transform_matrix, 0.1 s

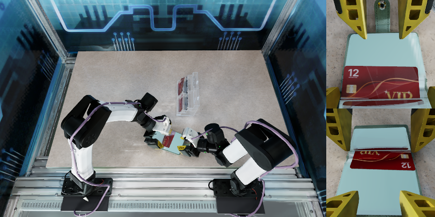R 190 -83 23, 30 81 -50, 94 -34 1, 41. L 220 -10 25, -26 -66 -71, -93 36 1, 91. Camera -169 -12 933, 51 1 -86, 1 -100 -1
right matrix: 0.161 0.939 0.302 0.190 0.474 -0.342 0.811 -0.083 0.865 0.012 -0.501 0.023; gripper: 0.041
left matrix: -0.249 -0.934 -0.257 0.220 -0.662 0.358 -0.658 -0.010 0.706 0.006 -0.708 0.025; gripper: 0.091

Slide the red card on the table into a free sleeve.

right matrix: 0.178 0.938 0.299 0.190 0.490 -0.348 0.799 -0.084 0.853 0.004 -0.521 0.021; gripper: 0.042
left matrix: -0.249 -0.933 -0.259 0.220 -0.662 0.359 -0.658 -0.010 0.707 0.007 -0.707 0.022
